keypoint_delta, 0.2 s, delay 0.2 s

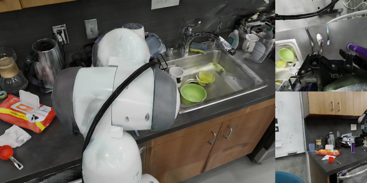R -8 750 730, 1 100 -2, -97 0 -23, 78. Camera 881, 1 70 71, 100 -2 0

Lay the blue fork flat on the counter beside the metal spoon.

R514425495504500509494500496
